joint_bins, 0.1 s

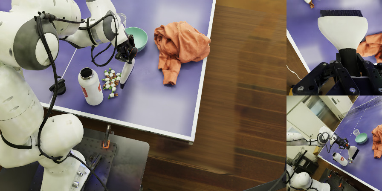R joints 34 10 -44 -135 -23 143 110, 509 -143 235, 2 -33 -94, 98 -19 8, 36. Camera -186 -357 1148, 49 11 -87, 22 -98 0

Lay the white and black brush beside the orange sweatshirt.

125 128 128 127 133 131 122 1
